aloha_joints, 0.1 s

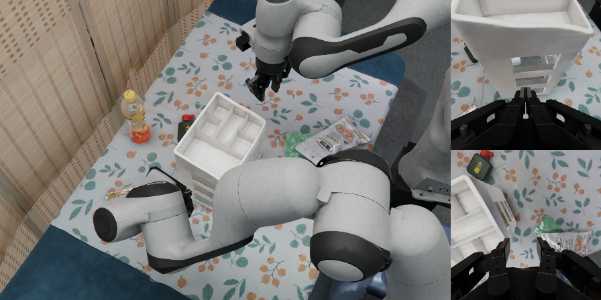R joints 13 -12 0 -131 0 119 -2, 468 -139 294, 0 0 -100, -50 -87 0, 39. L joints -4 24 10 -108 -47 107 89, 572 155 166, -16 -66 -74, -97 23 1, 1. Camera 264 610 1327, 20 -46 -87, -92 -39 0
[-0.072, 0.423, 0.181, -1.893, -0.816, 1.873, 1.546, 0.02, 0.231, -0.207, -0.005, -2.278, 0.003, 2.073, -0.038, 0.46]

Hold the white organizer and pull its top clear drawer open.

[-0.055, 0.463, 0.172, -1.843, -0.836, 1.829, 1.567, 0.00, 0.254, -0.083, -0.007, -2.149, -0.006, 2.061, -0.222, 0.40]
